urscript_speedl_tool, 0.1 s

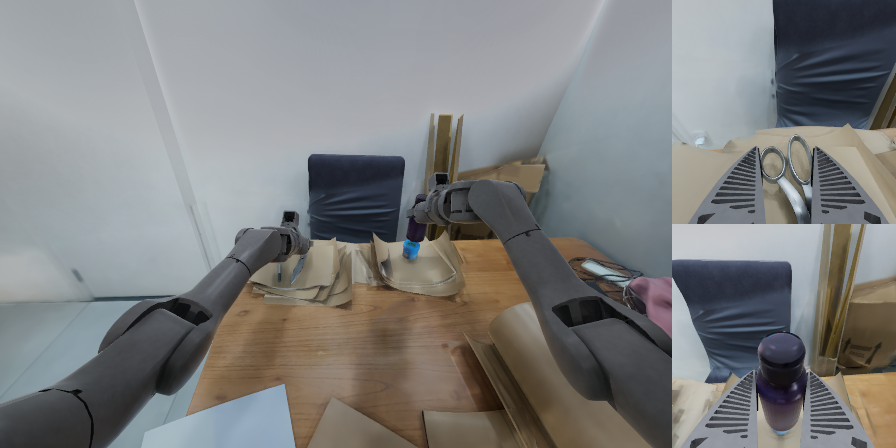R 278 459 771, 1 58 81, 100 1 -2, 64. L -125 590 791, 7 60 80, 100 0 -8, 69. Base. Camera 657, 0 54 84, 100 0 0

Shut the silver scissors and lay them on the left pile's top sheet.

speedl(in_tool([-0.030, -0.003, 0.049, 0.00, 0.03, 0.03]), a=5) # right
rq_move(204) # right
speedl(in_tool([-0.033, -0.010, 0.064, 0.00, 0.00, 0.00]), a=5) # left
rq_move(195) # left
set_base([0.000, 0.000, 0.00])
